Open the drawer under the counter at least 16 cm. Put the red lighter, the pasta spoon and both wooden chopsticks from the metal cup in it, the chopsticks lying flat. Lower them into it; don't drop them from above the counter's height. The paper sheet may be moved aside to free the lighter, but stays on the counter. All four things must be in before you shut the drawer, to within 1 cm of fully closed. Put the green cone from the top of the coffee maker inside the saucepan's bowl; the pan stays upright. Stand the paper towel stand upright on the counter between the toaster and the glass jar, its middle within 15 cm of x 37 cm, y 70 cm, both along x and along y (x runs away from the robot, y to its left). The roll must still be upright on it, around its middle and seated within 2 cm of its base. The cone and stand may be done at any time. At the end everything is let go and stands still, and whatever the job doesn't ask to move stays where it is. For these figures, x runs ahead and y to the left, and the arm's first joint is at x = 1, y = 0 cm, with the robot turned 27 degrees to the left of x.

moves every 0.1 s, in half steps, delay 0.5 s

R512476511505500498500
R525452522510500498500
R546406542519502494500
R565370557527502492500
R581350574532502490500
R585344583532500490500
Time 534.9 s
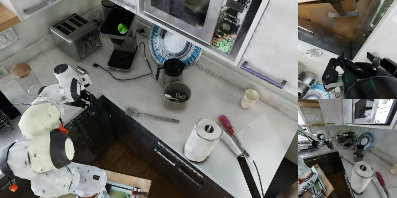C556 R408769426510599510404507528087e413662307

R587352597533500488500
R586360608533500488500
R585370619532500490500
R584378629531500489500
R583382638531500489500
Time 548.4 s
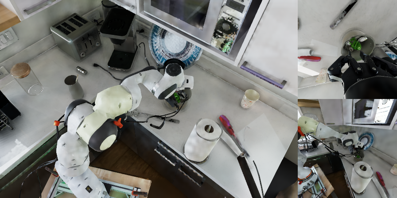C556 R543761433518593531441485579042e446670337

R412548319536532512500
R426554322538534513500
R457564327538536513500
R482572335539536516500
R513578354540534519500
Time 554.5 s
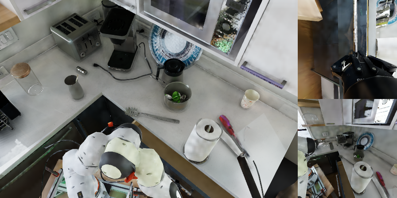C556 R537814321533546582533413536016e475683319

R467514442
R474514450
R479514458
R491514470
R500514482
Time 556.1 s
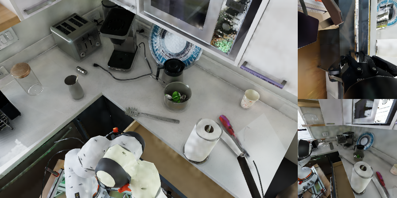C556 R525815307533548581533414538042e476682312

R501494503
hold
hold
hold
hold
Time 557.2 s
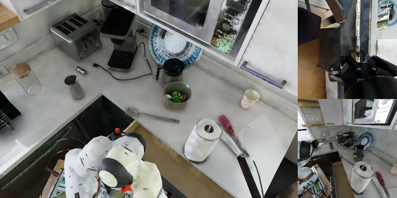C556 R526816305533548581532413538042e476683312

R509356561484488458500
R512348576487486452500
R517338579485486447500
R524324580481484441500
R532312586479484437500
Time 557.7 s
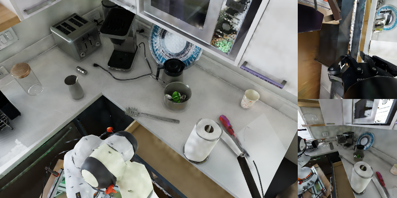C556 R526801298535551579519414547042e463675309

R533310585476482433500
R532316577473484434500
R531326575471482435500
R533334571469482434500
R540342575467482433500
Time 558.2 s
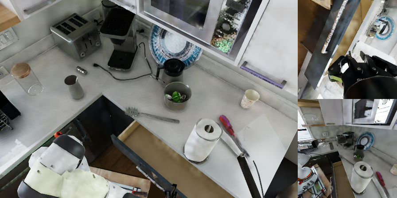C556 R533774308541549577485420559042e424664296

R550346578466480435500
R564354590468480436500
R574362595468482436500
R579386595472484440500
R580408594476486447500
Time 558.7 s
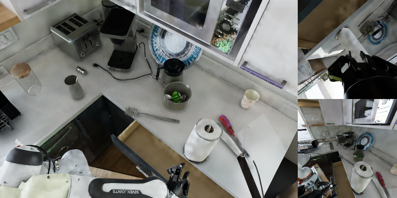C556 R541740322551542575449444565042e400668287

R569438575480490460500
R560458558482494470500
R544478532488498480500
R532488517493502487500
R522496505497504494500
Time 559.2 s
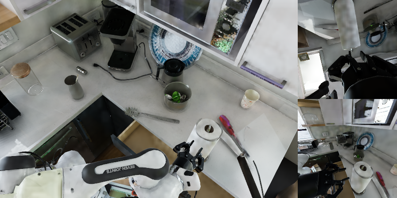C556 R552714338556534576425482563042e400670283

R515498501
R512496502
R512496504
R509498505
R507500504
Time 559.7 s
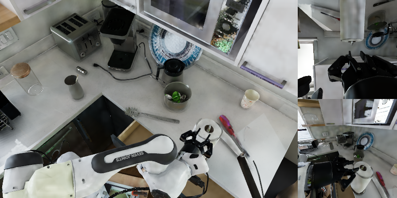C556 R559707347557531576420498560042e408668284

R504500502
hold
hold
hold
hold
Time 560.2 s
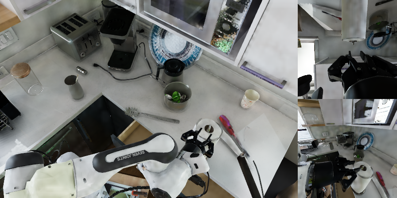C556 R560707347558531575421500561042e409667284

hold
R516522517500488500500
R532544535500476500500
R547560561500474500500
R559568578499480502500
R552556572497488501500
R542542562496492500500
R526522536498494499500
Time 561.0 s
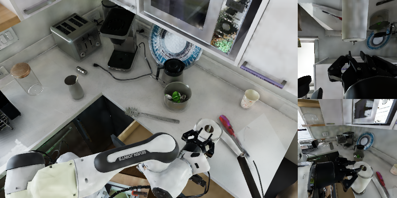C556 R561708348557531576420500560042e411667284

R514506516
R505496503503496499460
R501494498503496499460
R496494500504496502462
R495498502502496501472
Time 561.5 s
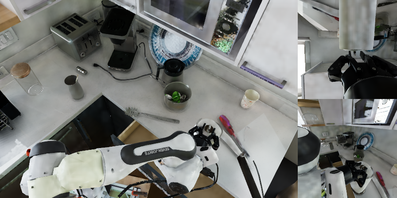C556 R568718359550531581415500553042e425664291

R496500503502498501481
R498502499499498502490
R498502499499500502491
R499502497499500502491
R498488499499500502491
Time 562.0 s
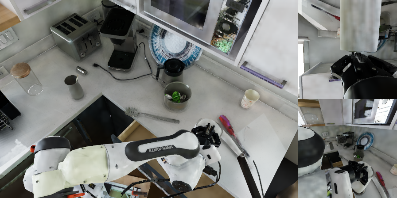C556 R571719361549531581415501552015e428664294

R496474500
R487450511499498502491
R478426525500496500491
R463410544
R451398556505496498491
R451402551505500498491
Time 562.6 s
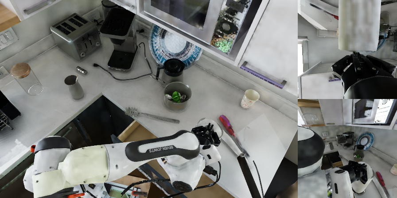C556 R570718361549531582414500551010e427664294

R454414541505500498491
R466434518505502498491
R476452503505504498491
R483462493504506497491
R486466493504506497491
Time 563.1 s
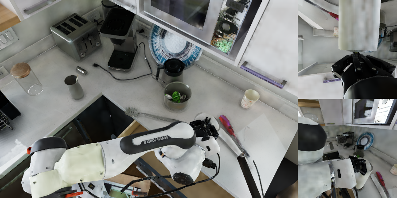C556 R567714367545534583412500548010e426664294

R485464494504504497491
R487462495504504497491
R487464495504504497491
R488474496
R492488498
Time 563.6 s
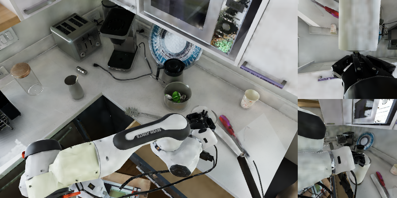C556 R563708373544533584411500546010e423664292

hold
R502508501
R504508502
R506506501
R506502501
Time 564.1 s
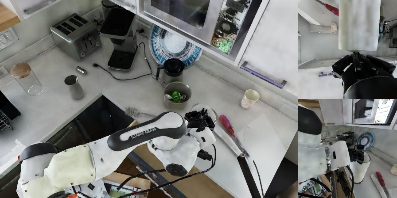C556 R561703372546531583412500548010e420664290

R508500502
R508500502
R486496522500496500491
R465492541500490500491
R425484574500484500491
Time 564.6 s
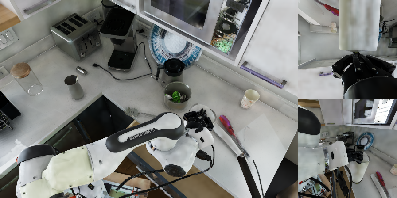C556 R560703372546531583412500548010e419665289

R392480599502478501491
R366476615502474501491
R351472616504472500491
R346474614504470500491
R346476609504472500491
R347482607504472500491
R348486606504472502491
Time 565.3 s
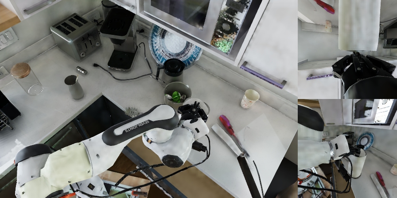C556 R554702381541532585410501543010e418665289

R348490606504472502491
R351490605504472502491
R351492605504472502491
R352490606505474503491
R354492607505474503491
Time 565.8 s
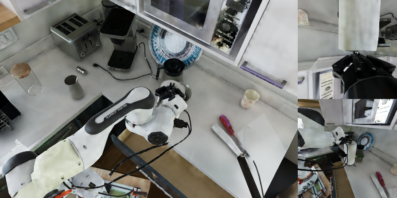C556 R528698405524532592403501525010e413666285

R356494608505474503491
R359496609505474503491
R364498614505474503491
R368494618504474502491
R373490623504474500491
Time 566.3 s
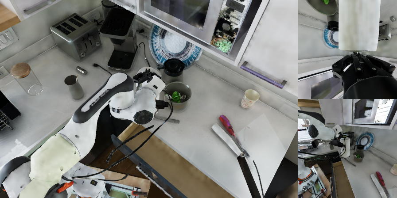C556 R496697429503533594400501503010e414667284

R373488626505474498491
R373488628505474498491
R372490629505474498491
R370490628505476498491
R369490630505476498491
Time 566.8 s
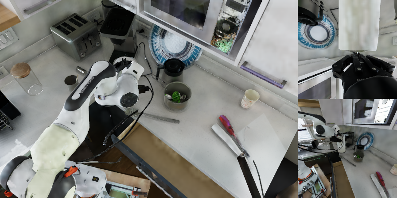C556 R469698446487533593401499486010e418665287

R367490629506476501491
R367488629506476501491
R365488628506476501491
R363488629506476501491
R361488628506476501491
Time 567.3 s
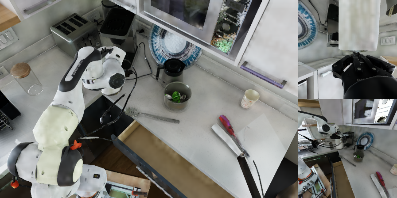C556 R438698467468533589406499466010e421662302

R359488627505476503491
R357490626505474503491
R352492615504474502491
R350494602504474502491
R346498571503472504491
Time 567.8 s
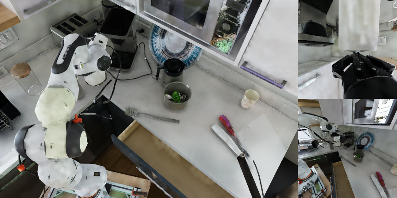C556 R409698486454534582413500451010e421662321

R345498546503472504491
R355502506501472503491
R363504473501474503491
R378520452501476503491
R389534440501478503491
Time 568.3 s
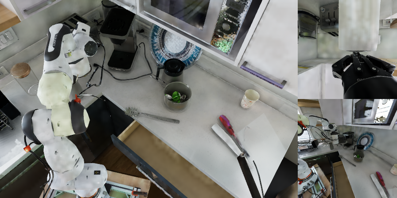C556 R383698502442533575421501439010e419666339

R427568450502484501491
R460596464502490501491
R491596479503494499491
R505584491
R507558499
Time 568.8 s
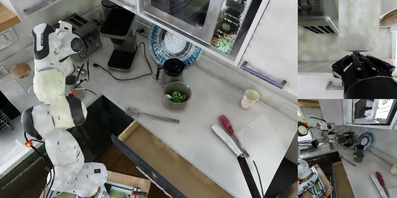C556 R354700502431532565432500427010e415669346

R508538502
R508518502505500503491
R508506502505500503491
R507502499
R507502499
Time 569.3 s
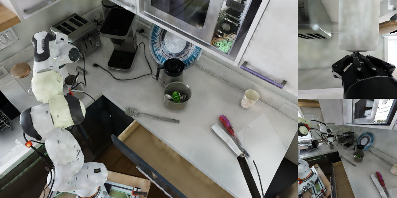C556 R344716495426533559437498422010e413670347

R507502499
R507502499
R507500499
R504500497
hold
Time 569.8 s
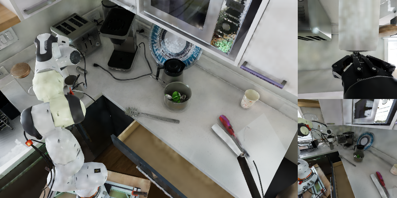C556 R344719496426533559437499422010e413670348

R497500496
R497500496
R499500497
hold
hold
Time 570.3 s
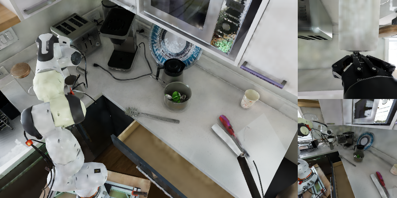C556 R345719496426531560437500423010e413670348

hold
hold
R499500497500500500529
R499502497500500500529
R501502498500500500527
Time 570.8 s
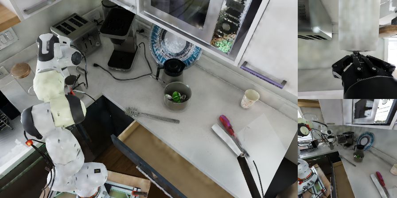C556 R345719496426531560437500422010e413670348

R502510501499500497518
R514502491499500497509
R527486483
R557472455491510500500
R583462431483518502500
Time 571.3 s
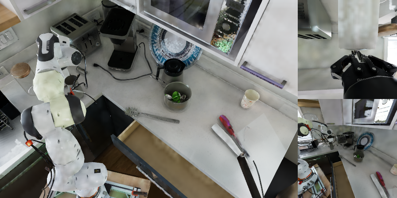C556 R344718496425530559438500422020e413670348

R610474402472530506500
R627490381465538507500
R634528369461546506500
R634558365459548506500
R628586364459548506500
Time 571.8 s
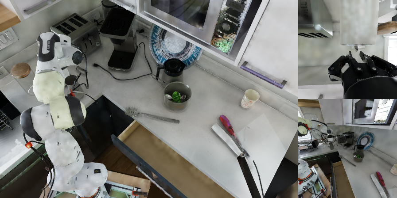C556 R348714494426529561436499423038e414668344

R623598368460548508500
R620602373461548509500
R618600377461548509500
R607586389467542507500
R595574401471538508500
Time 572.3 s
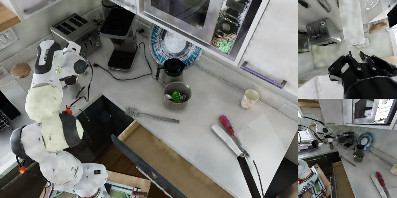C556 R369713477440537570421481442038e417662321

R574552423479530505500
R558538440485524503500
R539520464491516500500
R524506481494512499500
R514500494496508498500
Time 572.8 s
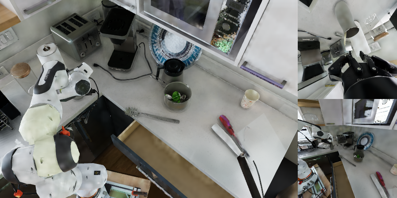C556 R390731456457551574411465472038e417662303

R512496499497506496500
R511496501497506496500
R511498501497506496500
R508498502
hold
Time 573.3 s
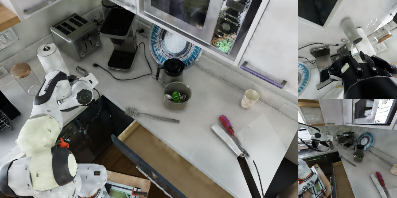C556 R397738447462556574410460484038e417663295

hold
hold
hold
hold
hold
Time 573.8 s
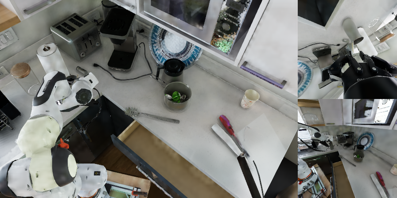C556 R399737447465557574409461487038e417663294

R487516525
R474534550
R460554581
R451568607
R458564607
R467556598
R480536573501500498462
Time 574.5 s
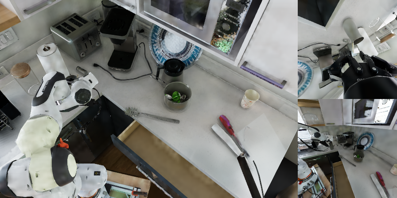C556 R398738447465557574409461488038e417663296

R487518552503500499462
R490506536504500500465
R493500526505500498475
R495498522504500497485
R496500521503500499494
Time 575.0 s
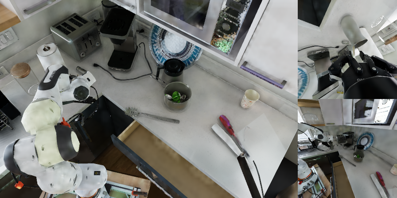C556 R392748458465558574409461488037e416662312

R495502518503500499495
R496504512501498498495
R510476507500498500495
R521448502
R536408496
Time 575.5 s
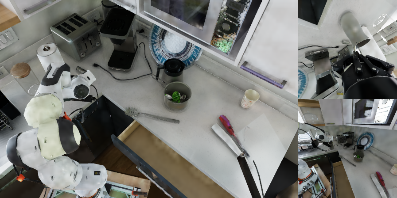C556 R391749462465557574409461488005e416662317

R544378489
R538346479
R533330472499500506495
R524340467496500507495
R519356465493500505495
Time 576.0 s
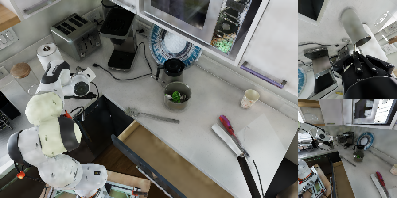C556 R392746465466557574408463486005e416662318

R513398466491500504495
R509430471490500502495
R505470473490500502495
R503496477488500501495
R503512477488500501495
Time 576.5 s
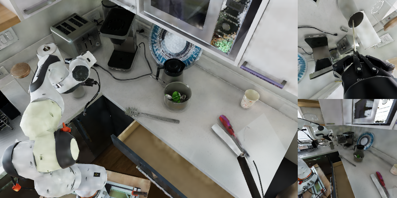C556 R398719467466555577408463486005e416662307

R505516478488500501495
R505514478488500501495
R505514478488500501495
R504510479491500500495
R502506483
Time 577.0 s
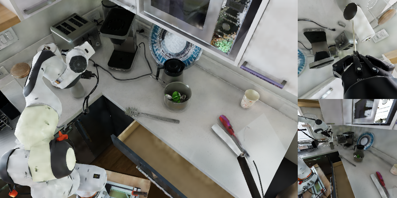C556 R399702466465553577409462485005e415662301

R500504487
R500506491
R501506494
R502506496
hold
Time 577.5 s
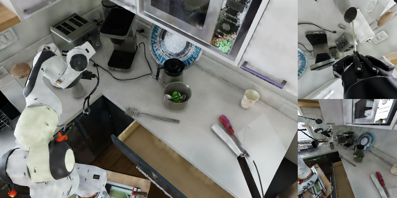C556 R400703465465556575409461486005e414662301

hold
hold
hold
hold
R520502483497496494495
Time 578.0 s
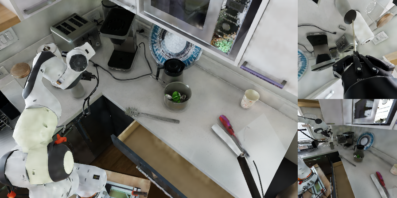C556 R400704463465557574409461487005e414663300

R540506462490492488495
R574510428480486478495
R601512402472480472495
R617522383467478469495
R622530379466476466495
R617546383466472466495
R614560390467470465495
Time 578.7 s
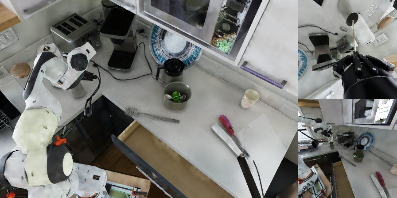C556 R401705462465560572408464486005e413663299

R612572398465468464495
R612580403465466464495
R608586405465466464495
R608590410465466464495
R607596412464464465495
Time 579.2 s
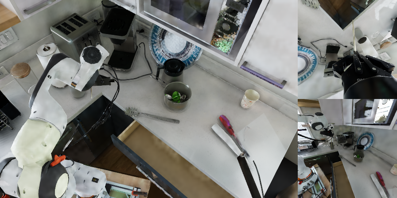C556 R423711441473581552404480481005e411665290

R606598413464464465495
R607600416462464464495
R606602418462464464495
R606602418461462466495
R607602420461462466495
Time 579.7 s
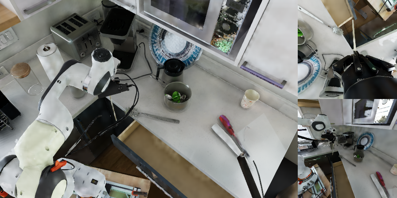C556 R448728418491597523406500466005e411665290

R609602426464462465495
R609604430464462465495
R607606429466462466495
R604606430466462466495
R601608431467464469495
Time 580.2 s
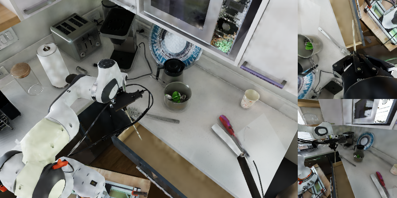C556 R470747398515599496415510448005e410665292

R598610434468466470495
R587616446474472475495
R574622457479476480495
R558628471486482488495
R545630483491486495495
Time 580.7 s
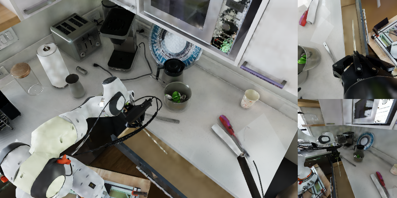C556 R492765379542588476430514430005e410663298

R532630494497492501495
R526628502501494503495
R521626507502496505495
R521624511503498506495
R525624513503500506495
